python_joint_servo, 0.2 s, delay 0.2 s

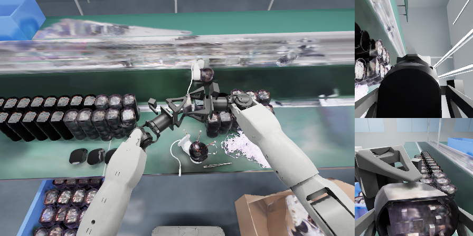R joints -21 -22 30 80 -28 1 67, 580 21 278, 1 100 -1, 100 -1 0, 86. L joints -2 17 -15 -102 108 30 -5, 574 39 280, 67 -74 1, -1 0 100, 75. Torso joints -88. Base. Head 0 58. Camera 160 60 834, 54 1 -84, 0 -100 -1
right.servo_j([-0.373, -0.390, 0.527, 1.388, -0.492, 0.020, 1.166])
right.gripper.move(0.086)
left.servo_j([-0.041, 0.301, -0.267, -1.787, 1.889, 0.526, -0.088])
left.gripper.move(0.075)
torso.move(-0.088)
base.move(0.000, 0.000, 0.000)
head.move(0.000, 1.011)

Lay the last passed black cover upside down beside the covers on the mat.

right.servo_j([-0.373, -0.390, 0.527, 1.388, -0.495, 0.021, 1.166])
right.gripper.move(0.069)
left.servo_j([-0.038, 0.302, -0.270, -1.787, 1.891, 0.530, -0.095])
left.gripper.move(0.040)
